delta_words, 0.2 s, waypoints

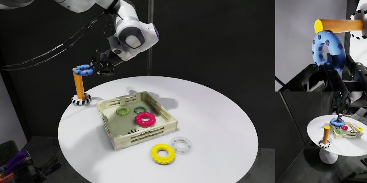R -213 313 798, -83 53 15, 53 84 -5, 29. Camera 522, 0 47 88, 100 0 0

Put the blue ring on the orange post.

R left 26 up 11 away 25 cw 1 close 22
